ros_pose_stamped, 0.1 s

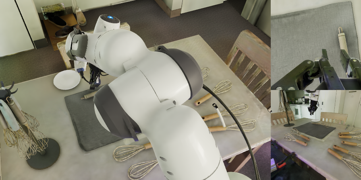R 683 124 154, 5 31 -95, 98 -18 0, 27. Camera -28 204 958, 59 -24 -77, -37 -93 0
pose: {position: {x: 0.6835, y: 0.1242, z: 0.1536}, orientation: {x: -0.757, y: -0.634, z: -0.122, w: 0.103}}
gripper: {position: 0.0273}

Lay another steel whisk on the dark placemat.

pose: {position: {x: 0.6283, y: 0.1572, z: 0.1952}, orientation: {x: -0.764, y: -0.580, z: -0.226, w: 0.171}}
gripper: {position: 0.0279}
